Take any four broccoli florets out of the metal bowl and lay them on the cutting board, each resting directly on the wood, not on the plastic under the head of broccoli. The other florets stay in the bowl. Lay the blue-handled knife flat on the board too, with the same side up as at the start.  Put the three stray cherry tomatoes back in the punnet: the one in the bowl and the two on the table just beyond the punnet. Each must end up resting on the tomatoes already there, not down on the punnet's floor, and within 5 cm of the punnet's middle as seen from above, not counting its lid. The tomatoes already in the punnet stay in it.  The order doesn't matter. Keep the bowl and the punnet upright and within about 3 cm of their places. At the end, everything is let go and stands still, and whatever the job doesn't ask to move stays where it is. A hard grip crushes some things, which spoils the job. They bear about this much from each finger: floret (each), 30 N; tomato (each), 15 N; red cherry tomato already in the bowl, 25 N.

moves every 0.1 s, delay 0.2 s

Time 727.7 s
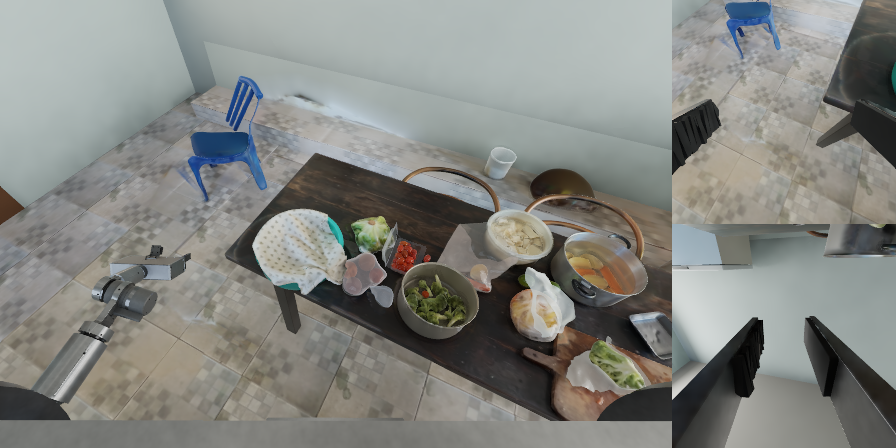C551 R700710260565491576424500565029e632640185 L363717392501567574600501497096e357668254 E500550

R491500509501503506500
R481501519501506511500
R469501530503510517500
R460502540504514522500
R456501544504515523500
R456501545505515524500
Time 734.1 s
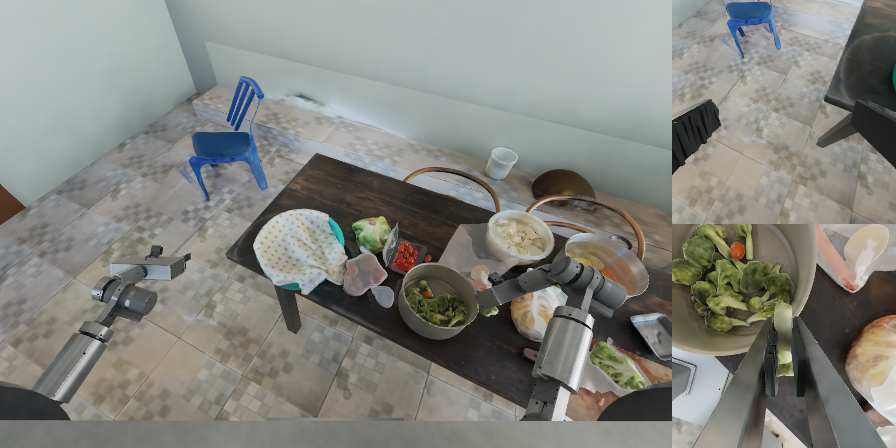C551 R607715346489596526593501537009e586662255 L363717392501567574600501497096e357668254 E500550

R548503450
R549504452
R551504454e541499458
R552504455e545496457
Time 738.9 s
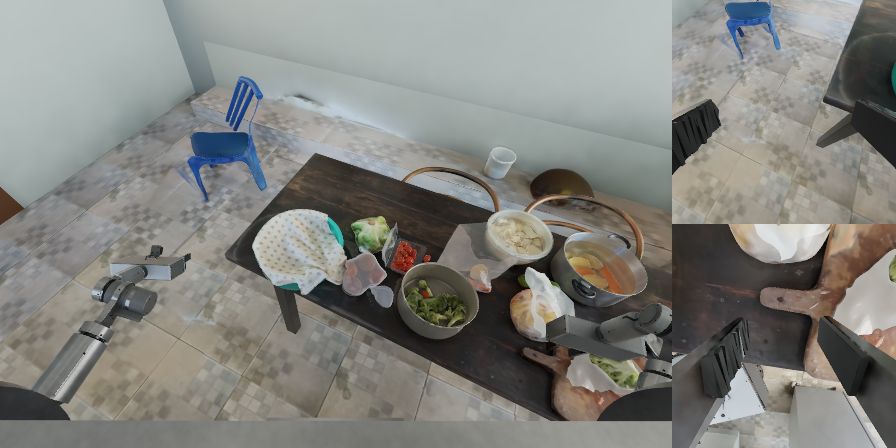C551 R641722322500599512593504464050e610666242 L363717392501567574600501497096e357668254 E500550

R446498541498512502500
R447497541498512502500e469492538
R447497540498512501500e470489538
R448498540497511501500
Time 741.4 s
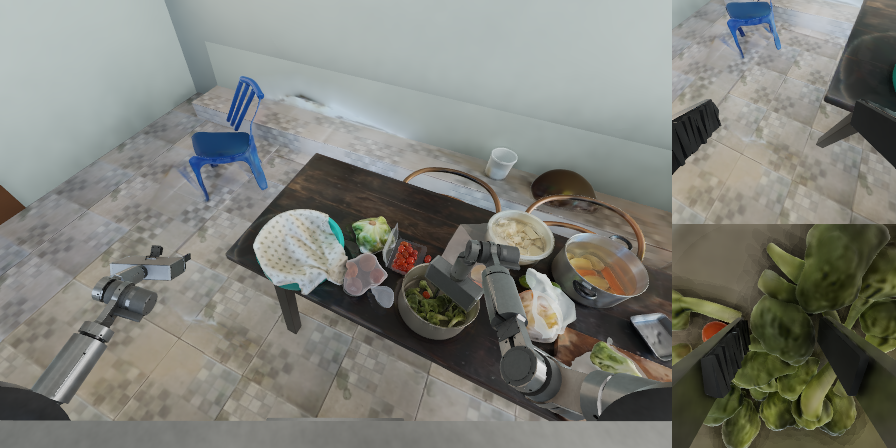C551 R584750366500600500566500424047e583655287 L363717392501567574600501497096e357668254 E500550

R500499499500500500492
R500500500500500500494
hold
hold
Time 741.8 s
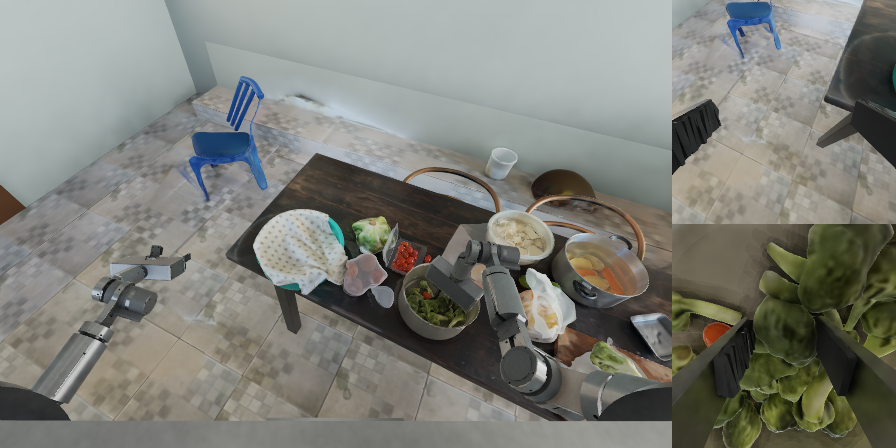C551 R584750365500600500565500424041e583655287 L363717392501567574600501497096e357668254 E500550

hold
R500487500500500500507
R500475500
R500466501
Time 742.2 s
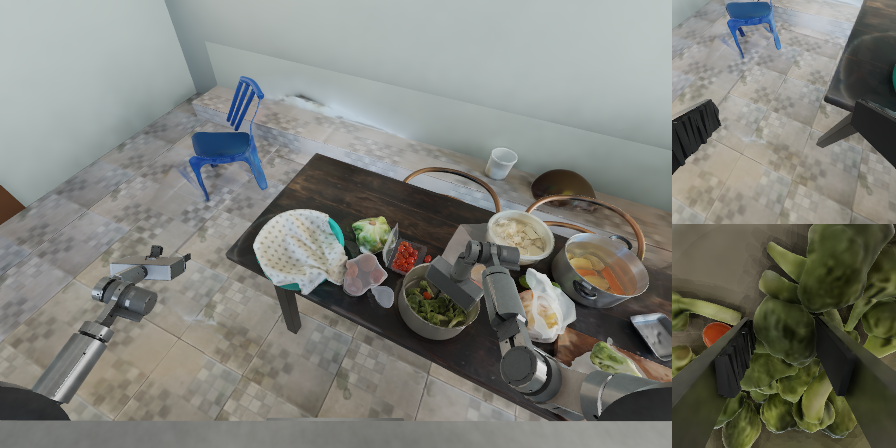C551 R584748365500600500565500424041e582655286 L363717392501567574600501497096e357668254 E500550

R500460501
R504449496
R508439492
R525459476
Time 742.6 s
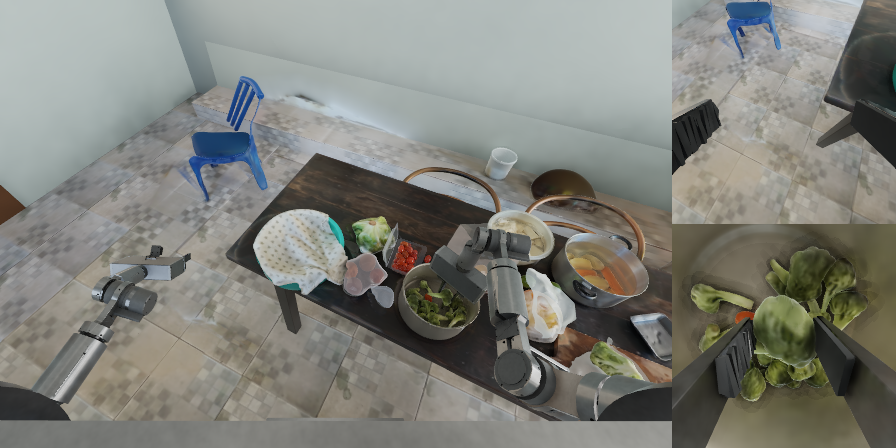C551 R585730364500600500565500424040e579655283 L363717392501567574600501497096e357668254 E500550

R541481462
R547495454
R548500453e527518463
R550502452e531517463
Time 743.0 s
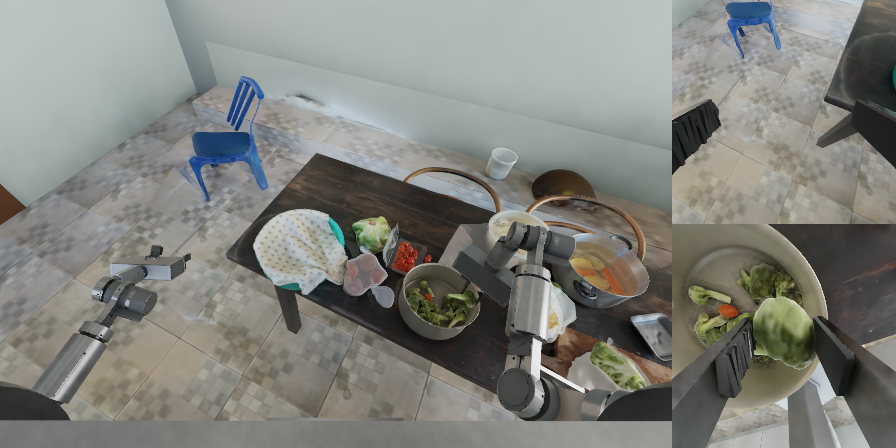C551 R599718350499600500565501424040e582659273 L363717392501567574600501497096e357668254 E500550

R551503453
R552503454
R553503455
R555505458
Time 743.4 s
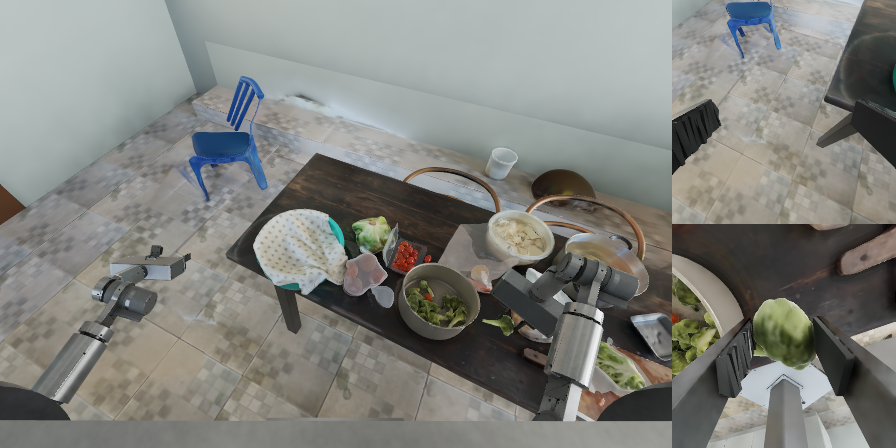C551 R621719330499600501566501424040e594665258 L363717392501567574600501497096e357668254 E500550

R556506459
R557506461e543502468
R558507463e545500469
R560508465
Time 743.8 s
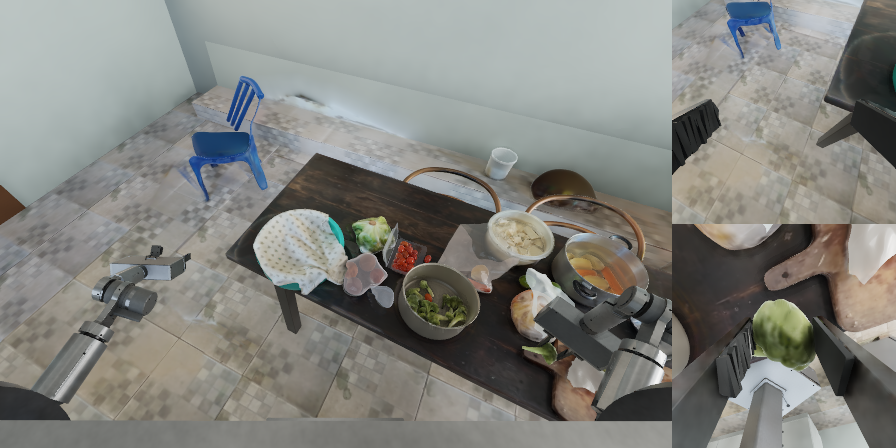C551 R644721313499600501565501424040e608667244 L363717392501567574600501497096e357668254 E500550

R560508466
R560508466
R560508467
R559509467e538490480
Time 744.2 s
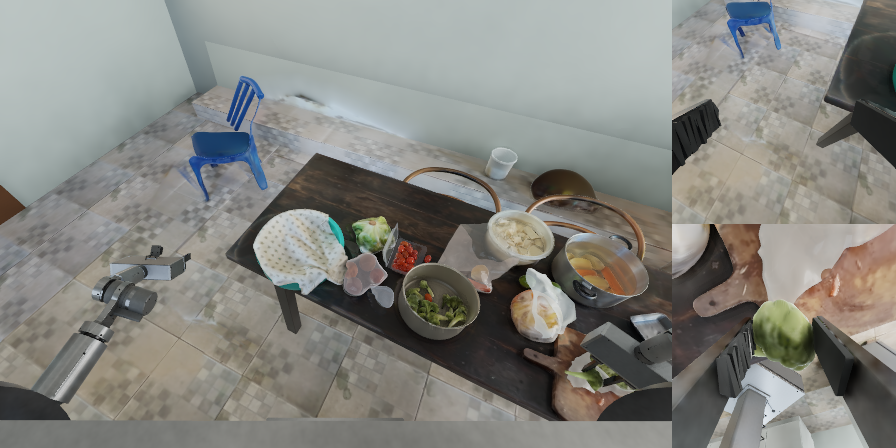C551 R669725298499600501565501424040e625665233 L363717392501567574600501497096e357668254 E500550

R559510467e538488481
R549518473
R538527480
R524528487
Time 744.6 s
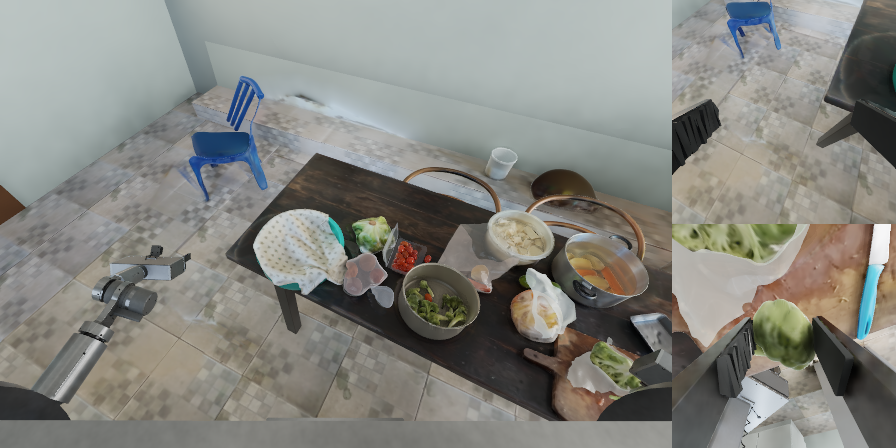C551 R693731285500600500565500424039e637662227 L363717392501567574600501497096e357668254 E500550

R514525492
R506519496
R501514499
R500507500
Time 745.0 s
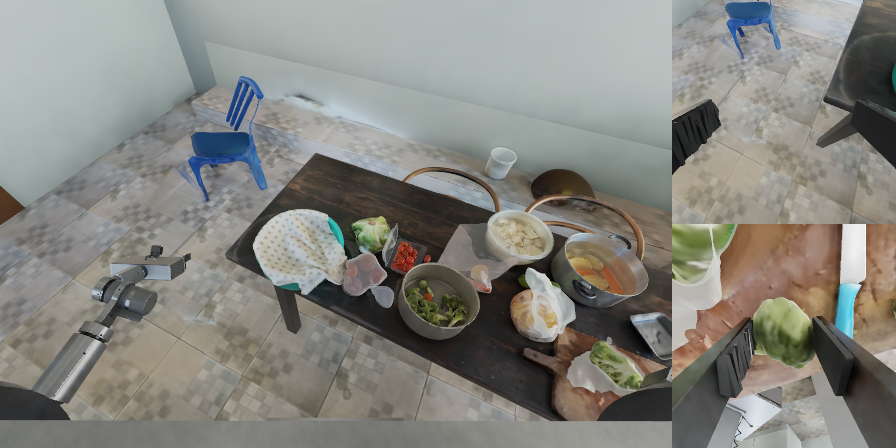C551 R700742281500600500565500424039e641661227 L363717392501567574600501497096e357668254 E500550

hold
hold
hold
R500500500500499500521
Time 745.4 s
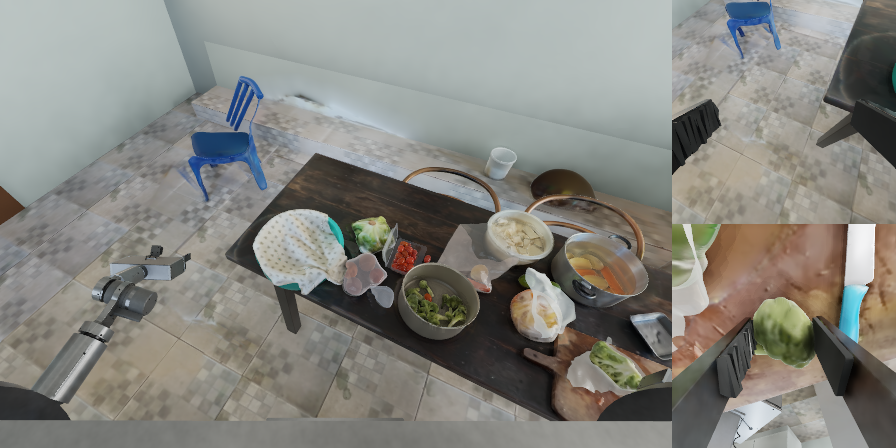C551 R701744281500600500565500424039e641661227 L363717392501567574600501497096e357668254 E500550

R500500500500499500521
R499486501500500500506
R499472501
R486467510499503499495
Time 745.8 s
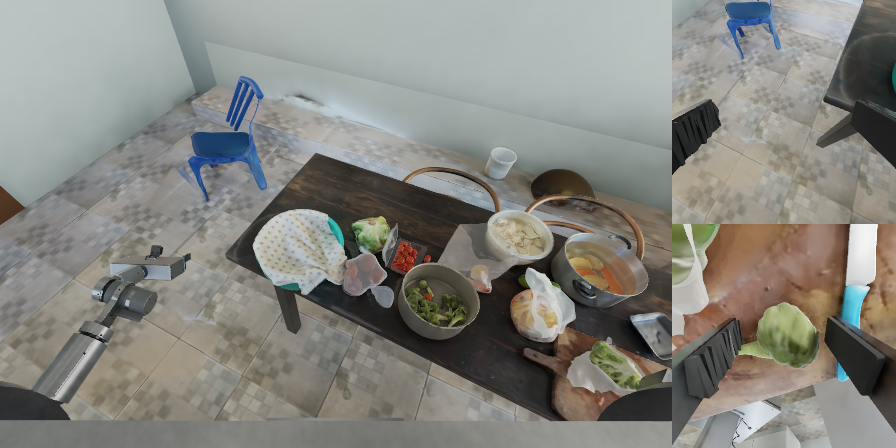C551 R700742281500600500566500425060e640661227 L363717392501567574600501497096e357668254 E500550

R471466519499506499495
R457474528499507500494
R448481534498508499494
R444485537499509499494
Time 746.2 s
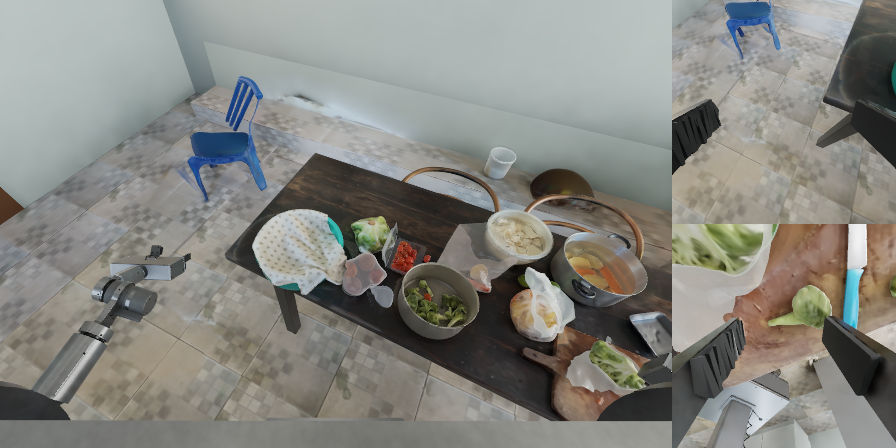C551 R689728288500600498559498420054e635663231 L363717392501567574600501497096e357668254 E500550

R443487537499509500494
R443491537499509500494
R443494538499509499494e469504527
R442497538499509499494e469502528
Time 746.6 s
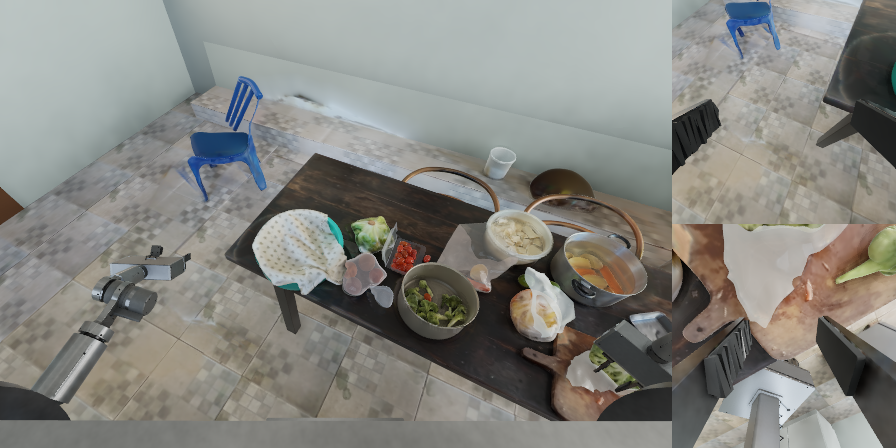C551 R665723304501600495547495412045e622667242 L363717392501567574600501497096e357668254 E500550

R442498538499508499494
R441498537498508500494
R441498537498509500494
R441498538499509500494
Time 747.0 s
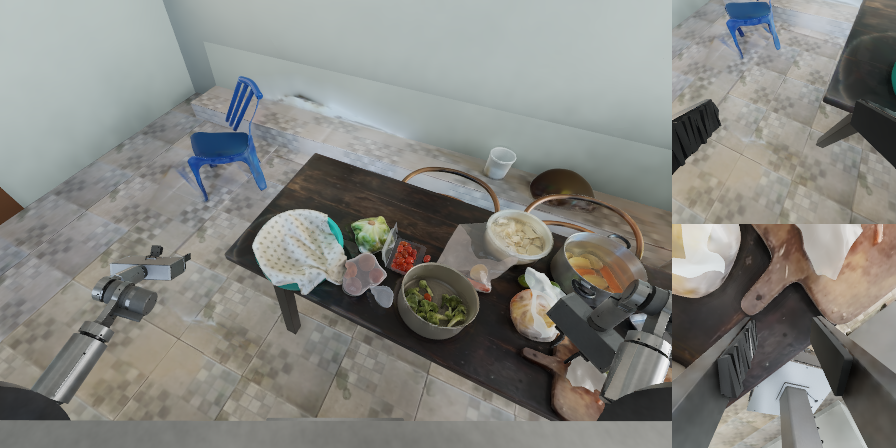C551 R640722319502600492534492406037e606667255 L363717392501567574600501497096e357668254 E500550

R441498538499508500494
R441498537499508500494
R441498537499509500500
R441498537498509500500
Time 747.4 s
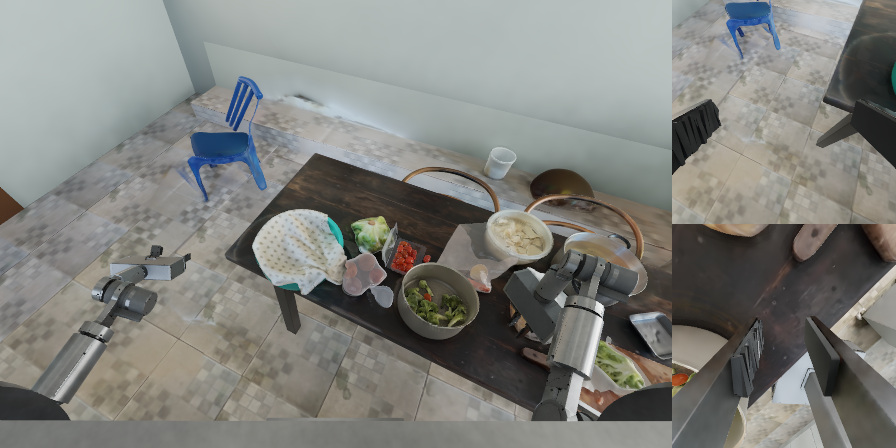C551 R615722335501599489520489403028e590662269 L363717392501567574600501497096e357668254 E500550

R441498538498509500500
R446505534499508499500
R451511529499508499500
R469526515499505500500
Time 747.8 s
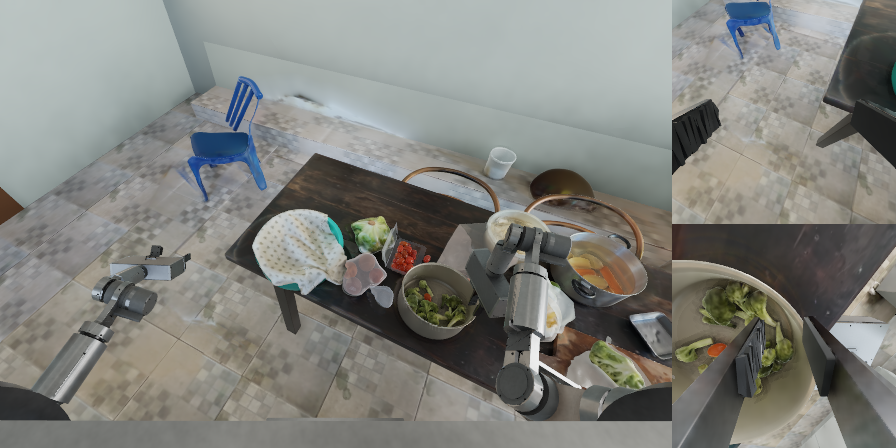C551 R594723349501599487507487401027e579656280 L363717392501567574600501497096e357668254 E500550

R486539503e509504501
R496535496e513507497
R501526495
R500513497
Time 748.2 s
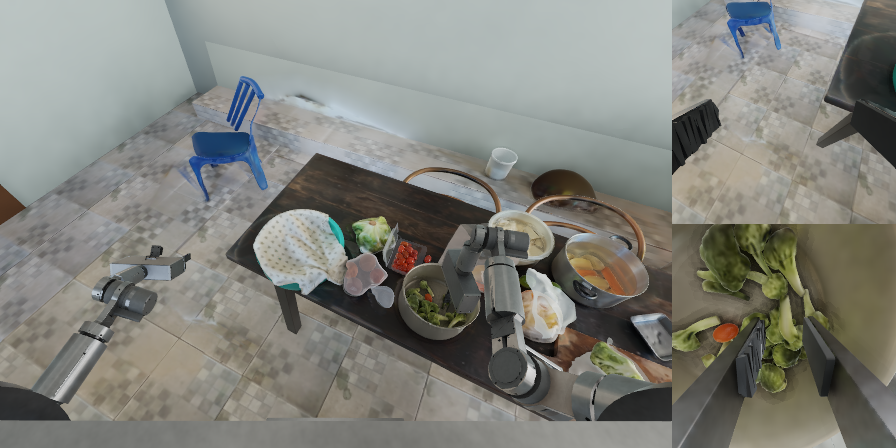C551 R582736354500599486502486401027e577653285 L363717392501567574600501497096e357668254 E500550

R500502499
hold
hold
R501509498
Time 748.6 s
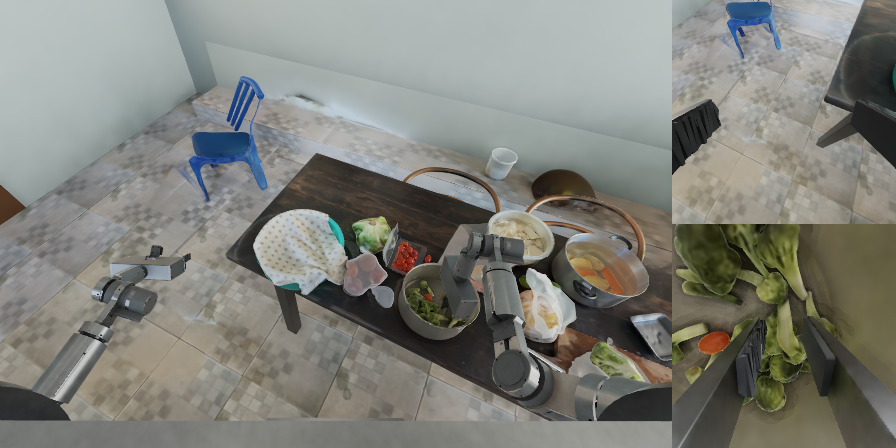C551 R582740353500599486502486401027e578654285 L363717392501567574600501497096e357668254 E500550

R501518496
R501519495
R501518496
R501515497
R500512497
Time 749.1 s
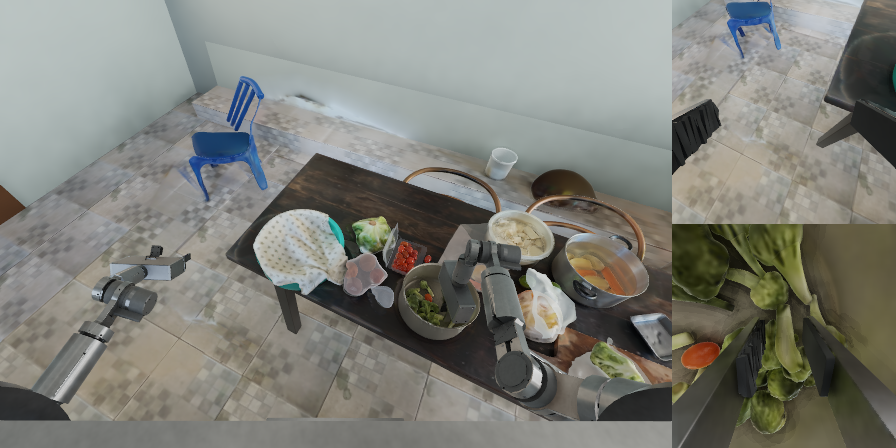C551 R583748352500599486502486401027e580655284 L363717392501567574600501497096e357668254 E500550

R500506499500500500495
R500501500500500500495
R500500500500500500492
R500500499500500500492
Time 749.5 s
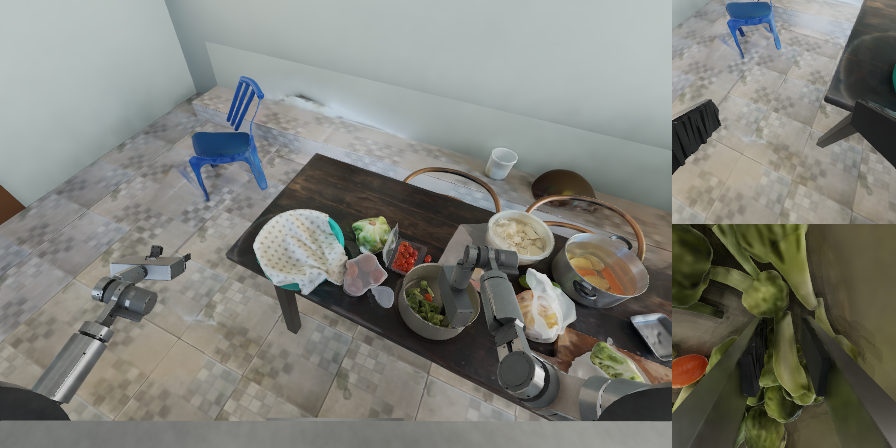C551 R583751352500599486502486401023e581655284 L363717392501567574600501497096e357668254 E500550

R500499499500500500492
R500499500500500500492
R500500500500500500495
hold
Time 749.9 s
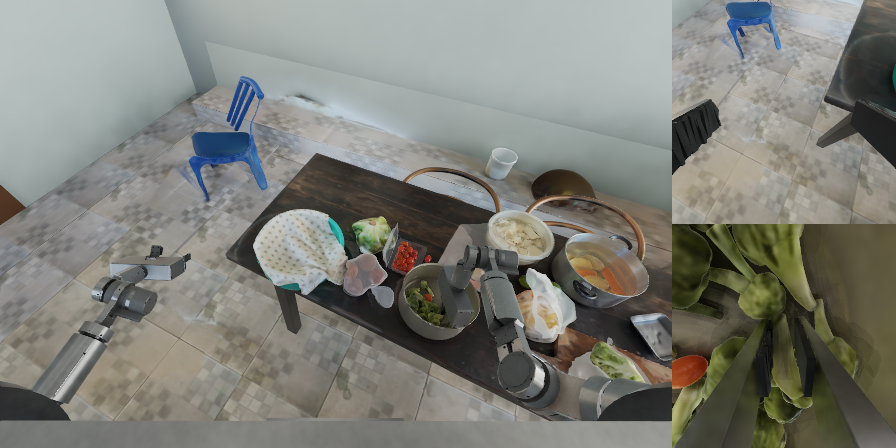C551 R583751351500599486502486401012e581656284 L363717392501567574600501497096e357668254 E500550

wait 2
R500487501500500500495
R500475501500500500507
R500467501
R500463501
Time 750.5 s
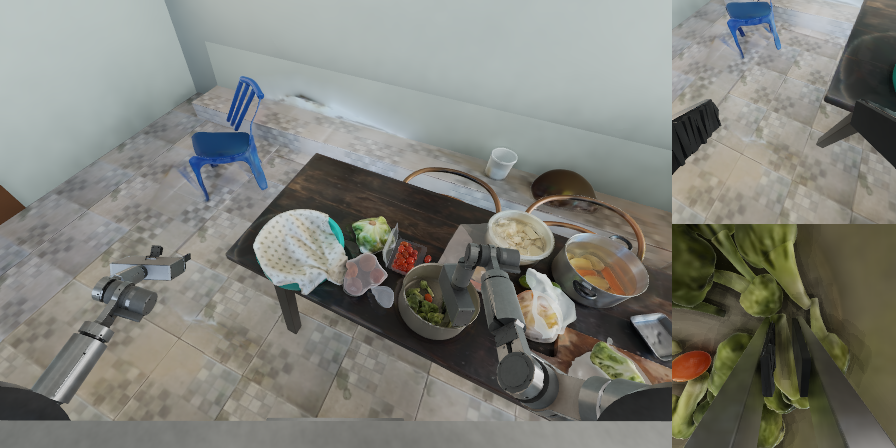C551 R583747351500599486501486401011e580655284 L363717392501567574600501497096e357668254 E500550

R503452498
R507441495
R526458483
R544477471e521516477
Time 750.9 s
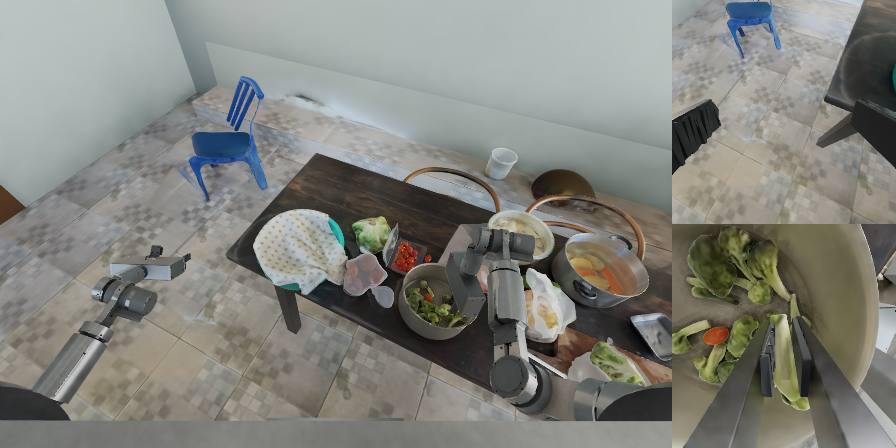C551 R585725350500599485501485401011e578655280 L363717392501567574600501497096e357668254 E500550

R553492464e529520473
R556500464
R555503463
R555503462
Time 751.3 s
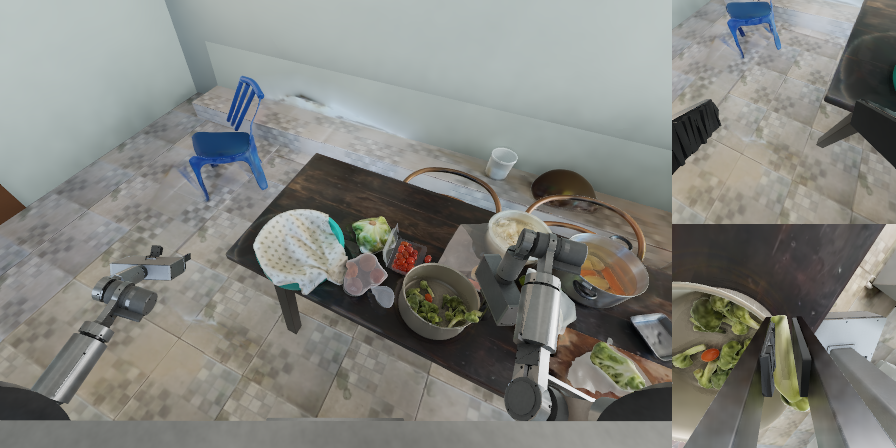C551 R605719336500599486502486401011e585661271 L363717392501567574600501497096e357668254 E500550

R555505461
R554506461
R554508461
R554509460
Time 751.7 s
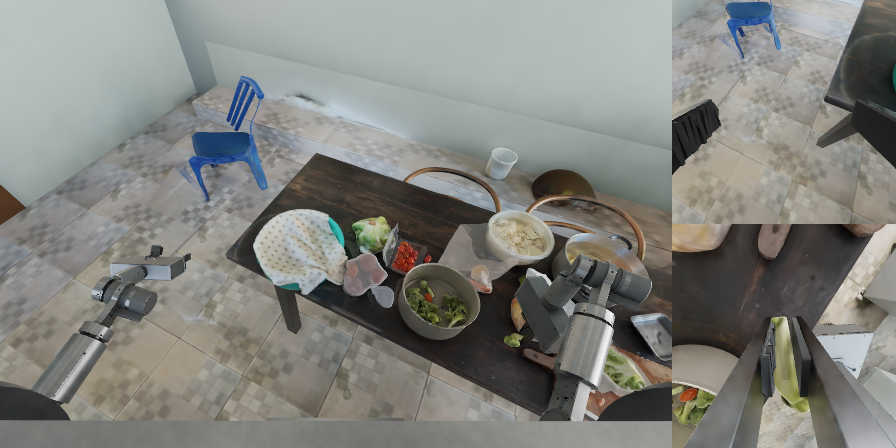C551 R628721320500599486502486401011e598666259 L363717392501567574600501497096e357668254 E500550

R553510459
R552512459
R551513459
R551513459e534496466
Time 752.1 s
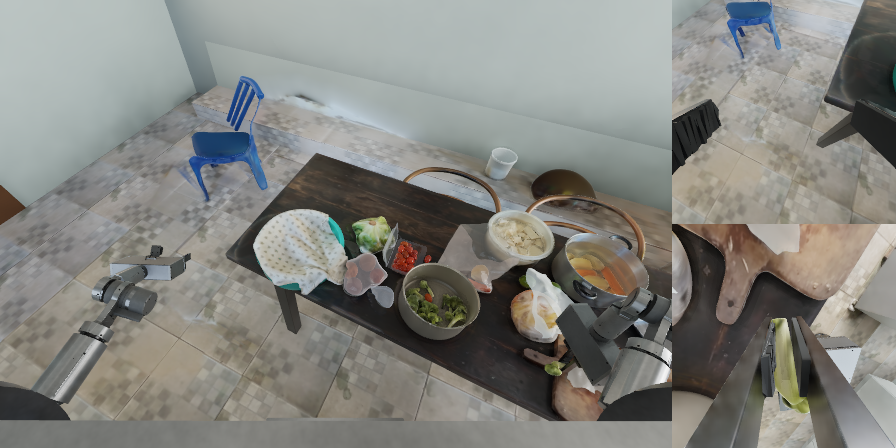C551 R651726303500599486502486401011e611667246 L363717392501567574600501497096e357668254 E500550

R550515459e533494467
R550517459
R540523469
R531529477
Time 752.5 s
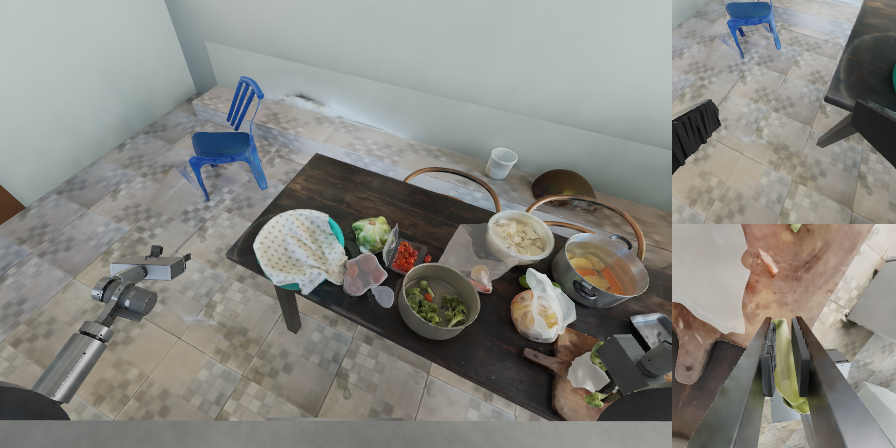C551 R672733286500599486502486401011e623666234 L363717392501567574600501497096e357668254 E500550

R520528485
R512525492
R505518497
R501513499
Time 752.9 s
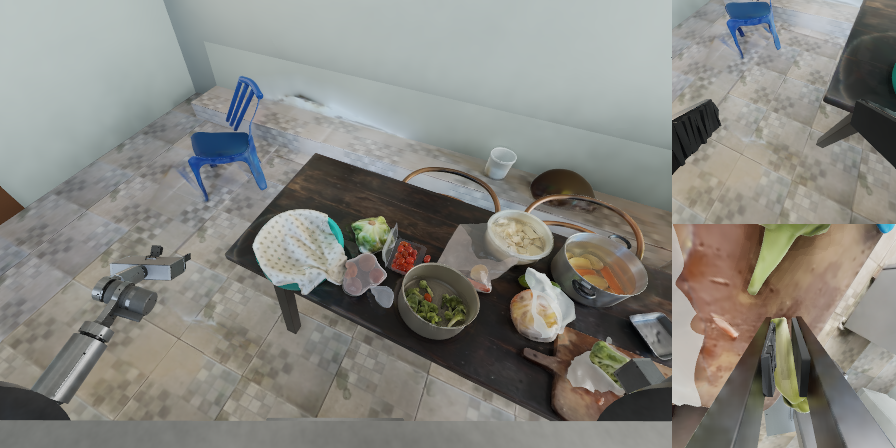C551 R682745279500599486501486401011e627665230 L363717392501567574600501497096e357668254 E500550

R500507500
hold
hold
hold
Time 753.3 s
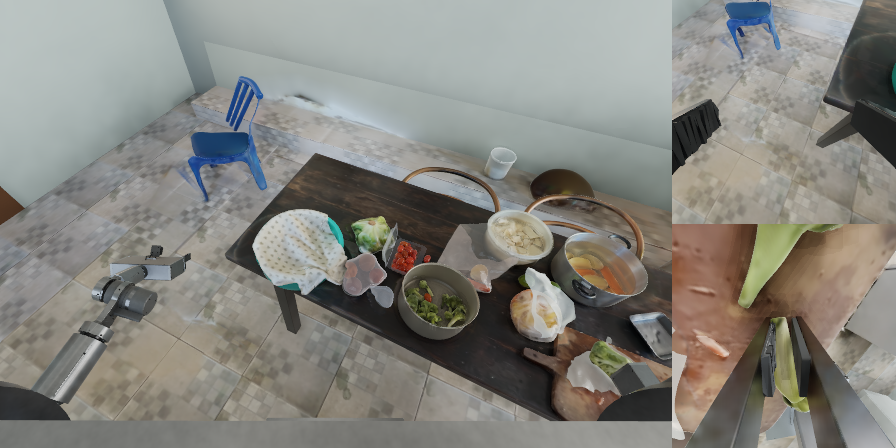C551 R682748279500599486501486401011e628665231 L363717392501567574600501497096e357668254 E500550

R500499500500500500521
R500499500500500500521
R500486501500500500506
R499473503
